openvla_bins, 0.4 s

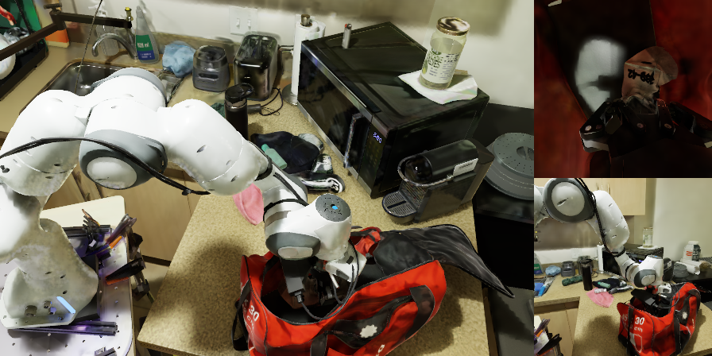R 133 287 1104, 0 67 74, -19 -73 66, 55. Camera 1059, 0 -68 -73

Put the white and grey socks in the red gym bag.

128 128 128 128 128 128 43
